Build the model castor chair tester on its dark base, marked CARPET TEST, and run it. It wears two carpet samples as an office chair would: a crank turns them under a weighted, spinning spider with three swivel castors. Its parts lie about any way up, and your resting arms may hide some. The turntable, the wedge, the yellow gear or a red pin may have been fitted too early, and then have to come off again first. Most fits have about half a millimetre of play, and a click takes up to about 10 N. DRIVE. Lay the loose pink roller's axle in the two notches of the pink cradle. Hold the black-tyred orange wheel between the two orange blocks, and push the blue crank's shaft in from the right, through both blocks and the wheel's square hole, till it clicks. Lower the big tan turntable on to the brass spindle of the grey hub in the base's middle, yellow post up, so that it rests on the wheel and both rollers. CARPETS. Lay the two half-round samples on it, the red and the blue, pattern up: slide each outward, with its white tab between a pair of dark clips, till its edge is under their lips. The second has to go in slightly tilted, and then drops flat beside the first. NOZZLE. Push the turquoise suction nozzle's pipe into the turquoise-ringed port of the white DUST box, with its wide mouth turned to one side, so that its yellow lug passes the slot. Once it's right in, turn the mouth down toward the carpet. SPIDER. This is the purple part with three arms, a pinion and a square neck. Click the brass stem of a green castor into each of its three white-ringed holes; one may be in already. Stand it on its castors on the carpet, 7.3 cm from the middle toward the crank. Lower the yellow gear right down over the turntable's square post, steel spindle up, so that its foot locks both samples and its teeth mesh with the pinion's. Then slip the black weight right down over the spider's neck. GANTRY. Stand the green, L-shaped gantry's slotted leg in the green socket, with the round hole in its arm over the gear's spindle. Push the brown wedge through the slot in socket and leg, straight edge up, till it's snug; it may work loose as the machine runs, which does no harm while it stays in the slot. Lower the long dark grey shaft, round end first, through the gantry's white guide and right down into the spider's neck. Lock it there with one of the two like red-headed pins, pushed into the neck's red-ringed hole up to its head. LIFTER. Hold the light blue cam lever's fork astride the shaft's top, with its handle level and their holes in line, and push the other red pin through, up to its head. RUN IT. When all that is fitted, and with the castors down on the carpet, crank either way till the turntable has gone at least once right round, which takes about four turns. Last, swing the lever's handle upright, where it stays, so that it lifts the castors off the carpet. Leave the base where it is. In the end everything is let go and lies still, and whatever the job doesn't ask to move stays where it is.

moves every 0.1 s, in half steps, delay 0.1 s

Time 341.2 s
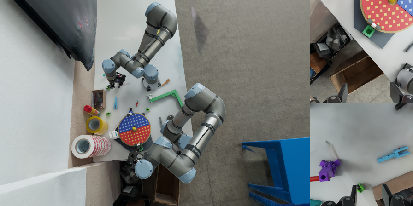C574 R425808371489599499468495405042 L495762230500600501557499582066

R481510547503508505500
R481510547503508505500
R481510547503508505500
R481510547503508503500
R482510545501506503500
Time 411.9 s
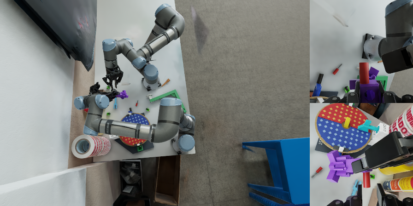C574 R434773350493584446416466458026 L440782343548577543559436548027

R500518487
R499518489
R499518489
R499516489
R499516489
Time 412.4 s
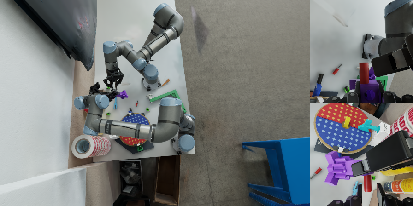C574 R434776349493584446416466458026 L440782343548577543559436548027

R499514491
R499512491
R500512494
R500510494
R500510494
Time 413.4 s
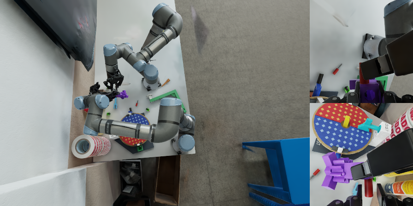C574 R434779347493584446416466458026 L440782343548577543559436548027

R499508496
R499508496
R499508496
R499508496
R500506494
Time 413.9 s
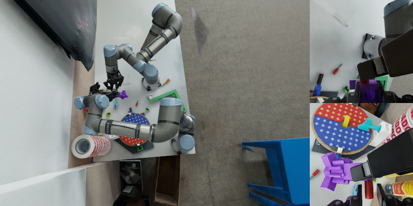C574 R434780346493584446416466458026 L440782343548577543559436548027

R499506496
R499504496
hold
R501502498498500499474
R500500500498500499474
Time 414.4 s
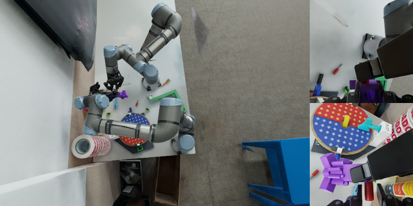C574 R434781345493584446416466458026 L440782343548577543559436548027

R500500500498500499474
hold
R500500500500500500482
R500500500500500500487
R500500500500500500487
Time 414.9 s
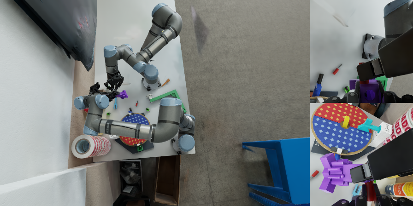C574 R434781345494584445416466458013 L440782343548577543559436548027

R500500500500500500487
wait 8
R499500504
R496500507
R495502509
R493502510
R491504514
R491504516
R490504518
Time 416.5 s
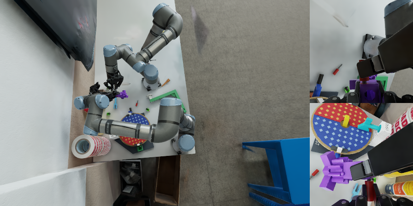C574 R433781346494583445416466458013 L440782343548577543560436548027

R490504518
R491504516
R489504515
R491502514
R491502514
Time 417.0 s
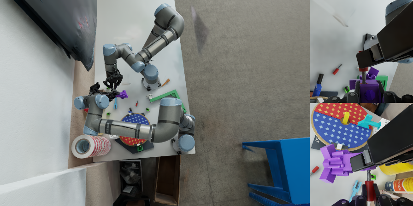C574 R432782349494584445416466458013 L440782343548577543559436548027

R492502512
R492502512
R493502510
R493500510
R495500509
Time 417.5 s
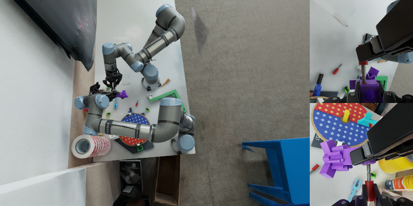C574 R431782351494584445416466458013 L440782343548577543559436548027

R495500509
R496500507
R496500505
R496500505
R496500505
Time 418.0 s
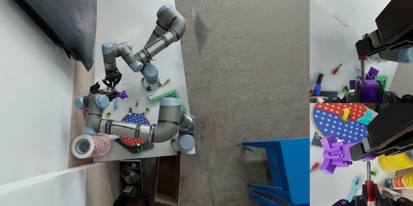C574 R430783352494584446416466458013 L440782343548577543559436548027

R496498505
R496498507
R496498507
R496500507
R496500507
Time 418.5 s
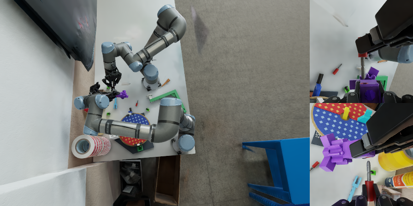C574 R429783353494584446416466458013 L440782343548577543559436548027

R496500505
R499498504
hold
hold
hold
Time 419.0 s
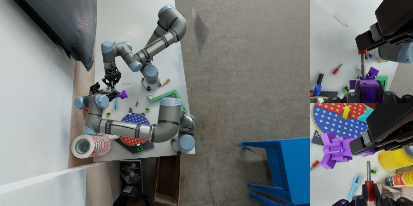C574 R429783354494584446416466458013 L440782343548577543559436548027

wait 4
L501498490
L503496478499500504490
L506494466496498505490
L509492459496498507490
L508490454495498509490
L509490452495498509490
L509490452495498509490
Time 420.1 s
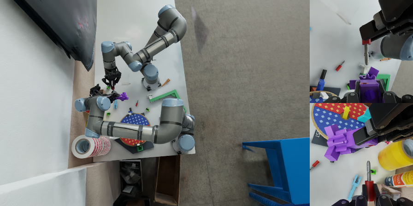C574 R429783354494584445416466458013 L441781338546579542561438550027

L508490454495498509490
R501512504503500499490 L508490454495498509490
R501524509505500497490 L508490454493496508490
R502534513507500498490 L508490454493496508490
R503542518509498497490 L509492452493496508490
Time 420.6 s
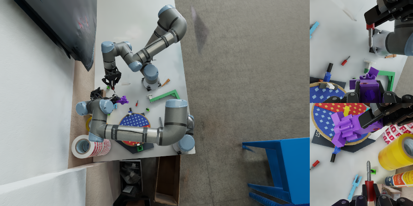C574 R429783354494584446416467458013 L442779331541582540563442552027

R502546520509498497490 L509492452493496508490
R502546520511498497490 L509490452493496508490
R502548521511498497490 L509490452493498508490
R502544520509498497490 L510490455493498508490
R504546520509498497490 L510490455493498508490
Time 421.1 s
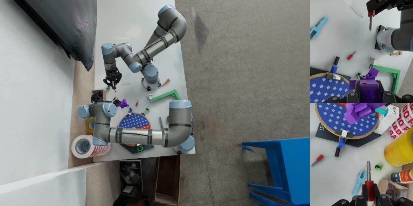C574 R429789357495586450416470456013 L444778324537585538564447556027

R504546520509498497490 L510492455493498508490
R504546520509498497490 L509492452493496508490
R504548520509498497490 L509492452493496508490
R504548522511498497490 L509490452493496508490
R504548522512498495490 L509490452493496508490
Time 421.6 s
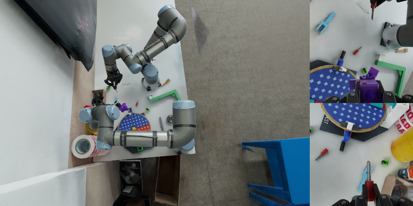C574 R430796359497589454416473453013 L445776317533588536565452558027

R504548522512498495490 L509490452493496508490
R502544520509498497490 L508490454494496506490
R502544520509498497490 L508490454494496506490
R502544520509498497490 L508490454494498506490
R502546520509498497490 L509490452493498508490
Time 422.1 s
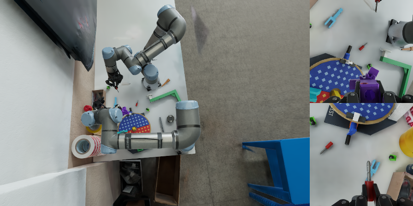C574 R430802362499591459416477451013 L446775311529590533566456561027

R504546520509498497490 L509492452493496508490
R504548522509498497490 L509492452491496508490
R504548522509498497490 L509492450491496508490
R504548522509498497490 L509490450491496508490
R502544520509498497490 L508490454492496506490
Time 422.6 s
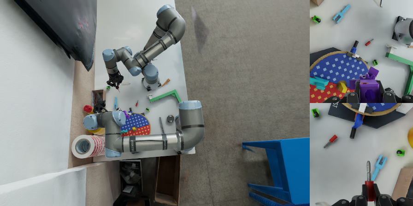C574 R431809365501593463416480449013 L448773303524592530566461564027

R502544520509498497490 L508490454494496506490
R502544520509498497490 L508490454494496506490
R504546520509498497490 L508490454491496508490
R504546520511498497490 L509490452491496508490
R504546522511498497490 L509490452491496508490
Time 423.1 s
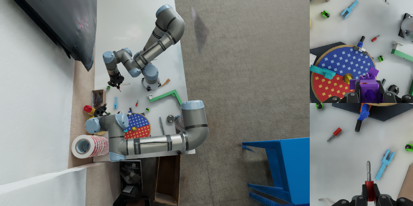C574 R431815368503594467416484448013 L449772297520594527566466567027

R504546522511498497490 L509490450491496508490
R504546520509498497490 L509490450492496506490
R504544520509498497490 L510492455492496506490
R505544518509498497490 L510492455492496506490
R504544520509498497490 L510492455492496506490
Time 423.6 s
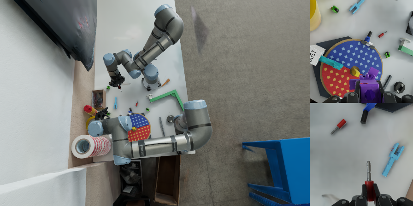C574 R431821370504596472417488446013 L450770290517596524566471570027

R504546520509498497490 L508492454492496506490
R504546520509498497490 L509490452492496506490
R504546520509498497490 L509490452492496506490
R504548520509498497490 L509490450490496505490
R504548522509498497490 L509490450490496505490
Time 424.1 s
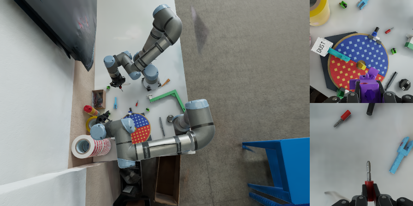C574 R432828373506597477417492445013 L452769283513597520565477572027

R504544520509498497490 L508490454492496506490
R503542518509498497490 L508490454492496506490
R503540518509498499490 L508490454492494506490
R503540516507498498490 L509490452490494505490
R503540516507498498490 L509490452490494505490
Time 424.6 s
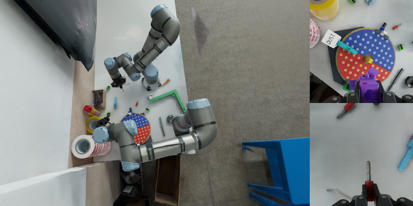C574 R432835376507598481417495444013 L453767276510598516564482575027

R503540516507498498490 L509490450490494505490
R503540516507498498490 L509490450490494505490
R504538514507500498490 L509492452490496505490
R502536513507500498490 L508492454492496506490
R503532509 L507492458492496506490
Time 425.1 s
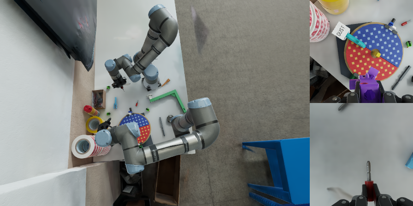C574 R433840378508598485418498443013 L454766268506599511562488578027

R502528507 L508492461492496504490
R503524505 L508492463492496504490
R501522504 L506494466492496504490
R501518503 L506494468493496502490
R501516503 L505494472495496503490
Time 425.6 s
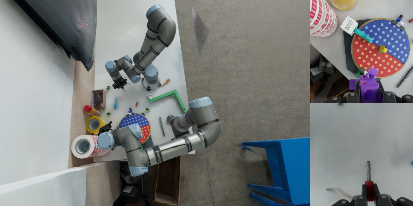C574 R433844379508599486418499443013 L455764263504600507560492579027

R501516503 L504496474495498503490
R501514503 L505496478
R501514503 L504496480495498503490
R501512503 L503496482
R501510503 L503498484
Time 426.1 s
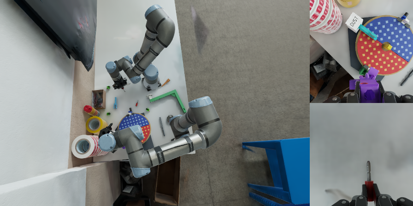C574 R433846379508599486418499443013 L456764259502600505559495580027

R501510503 L503498484
R501508503 L502498486497498501490
R501508503 L502498486
R501508503 L502498488
R501508503 L501498490
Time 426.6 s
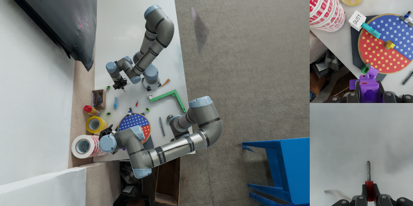C574 R433847379508599486418499443013 L457763257502600503559496581027

R501508503 L501498490497500501490
R501506503 L501498490
R501506503 L501498490
R501506503 L502500492497498501490
R501506503 L502500492
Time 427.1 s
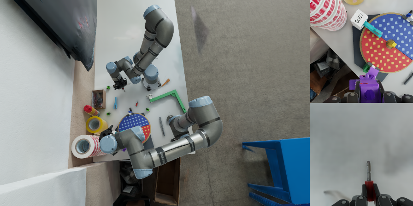C574 R433848379508599486418499443013 L457763255501600502558497581027

R501506503 L502500492
R501506503 L500498492
R499506502 L501498490498498499490
R499504502 L500498492
L500498494
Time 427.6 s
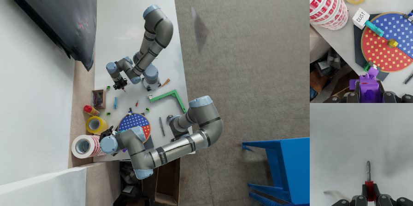C574 R433849379509599487418499443013 L457763254501600502558498582027

L499498496
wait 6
R500502500
R500504500
R500506500
R501508498
R501508498
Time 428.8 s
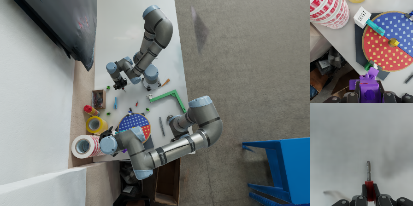C574 R433849379509599487418500443013 L457763254501600501557499582027

R501508498
R501508498
R501508498
R500508500
R500508500
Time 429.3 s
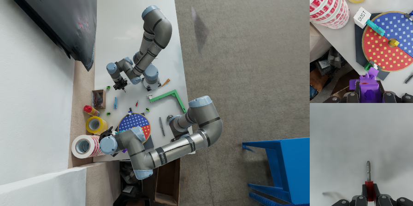C574 R433851379509599487418500443013 L457763254501600501557499582027

R500508500
R500508500
R500508500
R500508500
R500508500
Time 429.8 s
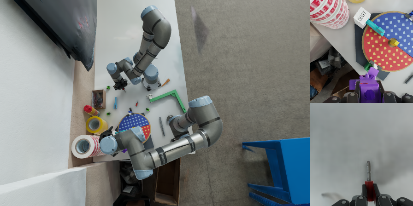C574 R433852379509599487418500443013 L457763254501600501557499582027

R500508500
R501508498
R501508498
R501506498
R500506500
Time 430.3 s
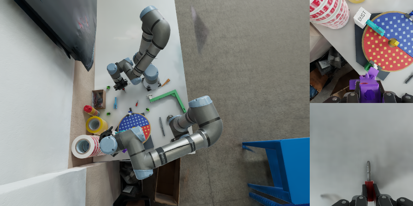C574 R433853379509599487418500443013 L457763254501600501557499582027

R500506500
R500508500
R500508500
R500508500
R498506499
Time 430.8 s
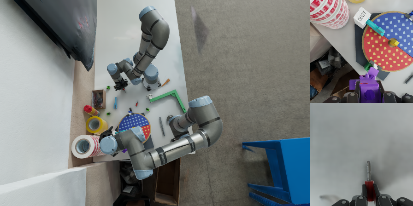C574 R433854379509599487418500443013 L457763254501600501557499582027

R498506499
R498506499
R500506500
R501504498
hold
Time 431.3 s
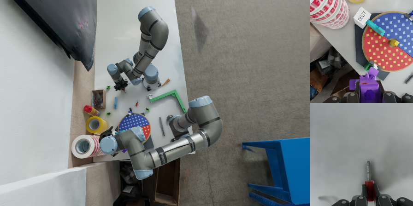C574 R433855379509599487418500443013 L457763254501600501557499582027

R500500500
hold
R500498500
R499496502
R499494502
R500494500
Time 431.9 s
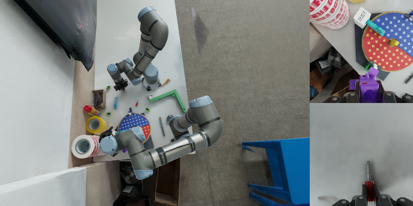C574 R433855379509599487418500443013 L457763254501600501557499582027

R498494499
R499496497499500502514
R497496497499500502514
R497498497499500502514
R499498497500500500514
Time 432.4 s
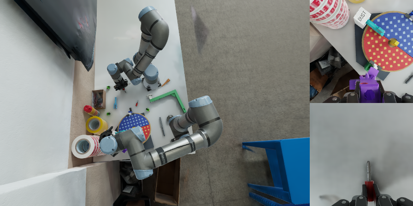C574 R433855380509599487418500443013 L457763254501600501557499582027

R498500499500500500513
hold
hold
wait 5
R499486502
R499472504
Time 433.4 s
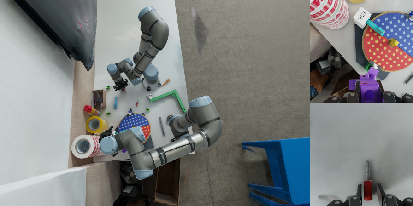C574 R433855380509599487418500443027 L457763254501600501557499582027

R496436507
R493406510
R493416510
R496436507
R498462506
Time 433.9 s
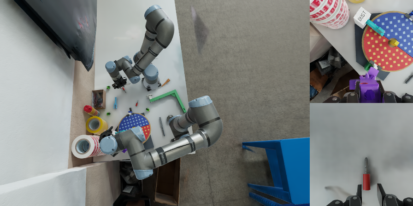C574 R432846381509599487418500443027 L457763254501600501557499582027

R499480502
R499490502
R500494500
hold
hold
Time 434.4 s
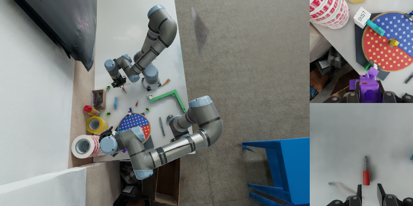C574 R432842381509599487418500443027 L457763254501600501557499582027

hold
hold
hold
R496500507499516502513
R491500516497534501513
R485500522497548503513
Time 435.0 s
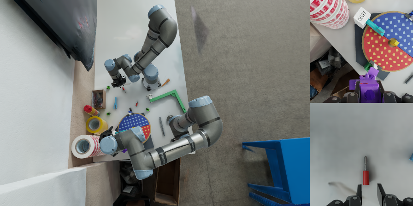C574 R432842381508599487418499443027 L457763254501600501557499582027

R481502526497560503513
R478506523497564503507
R475508519494568505500
R472510516494568505500
R469512513494568505500
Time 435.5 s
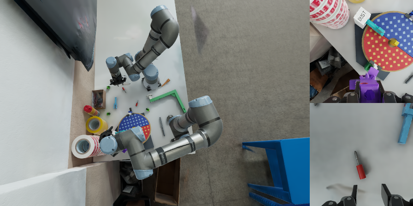C574 R428842384502599483404497471040 L457763254501600501557499582027

R465514510492568504500
R462516507492568504500
R459516504491566503500
R455514503491564503500
R461512503491552501500
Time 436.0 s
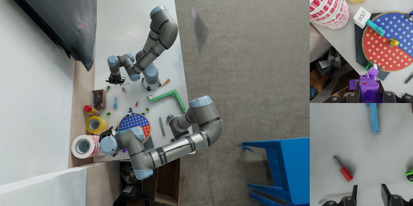C574 R423844385493598480400494507039 L457763254501600501557499582027

R460510502491548501500
R460508502491546501500
R458508501491544501500
R458506501491540501500
R460504502491536501500
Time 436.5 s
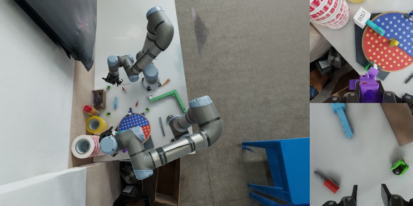C574 R417845385486596478406494532039 L457763254501600501557499582027

R460502502491532501500
R462502501491528501500
R466502502492526500500
R472502502494520500500
R476500503494518500500
